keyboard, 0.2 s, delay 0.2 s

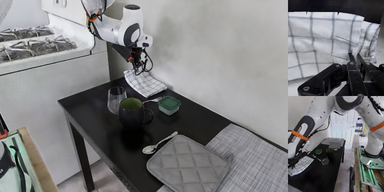R -38 426 949, 2 95 32, -61 -24 76, 9. Camera 507, 1 54 84, 100 -2 0

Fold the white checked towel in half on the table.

> d14 r18 s16 i6 j5 x9
